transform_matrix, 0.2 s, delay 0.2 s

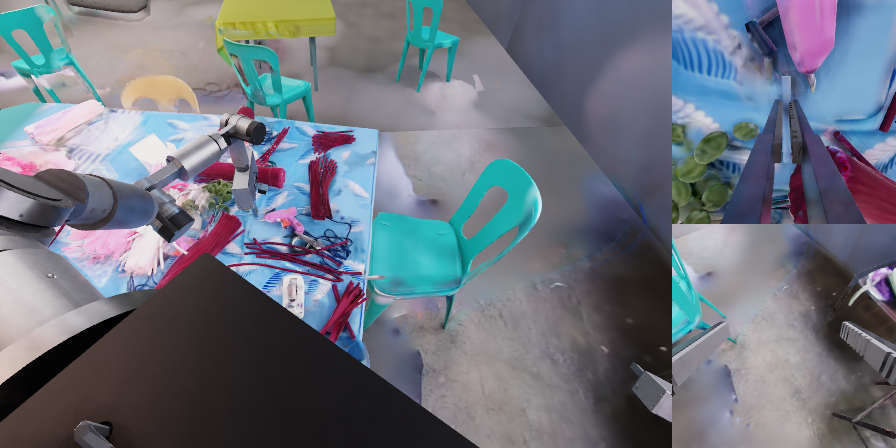R 651 -393 70, 73 0 -68, 0 -100 0, 92. L 532 634 29, -1 0 -100, -75 -66 1, 6. Base. Head 36 50. Camera 134 35 760, 52 38 -76, 58 -81 -1
right matrix: 0.681 0.005 0.732 0.651 0.004 -1.000 0.003 -0.393 0.732 0.001 -0.681 0.070; gripper: 0.092
left matrix: 0.657 -0.754 -0.006 0.532 -0.754 -0.657 -0.004 0.634 -0.001 0.008 -1.000 0.029; gripper: 0.006
base: 0.000 0.000 0.000
head: 0.621 0.868

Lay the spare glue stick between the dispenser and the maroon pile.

right matrix: 0.680 0.005 0.733 0.651 0.004 -1.000 0.003 -0.393 0.733 0.001 -0.680 0.069
left matrix: 0.656 -0.755 0.003 0.545 -0.755 -0.656 -0.003 0.629 0.005 0.000 -1.000 0.073; gripper: 0.000
head: 0.618 0.867
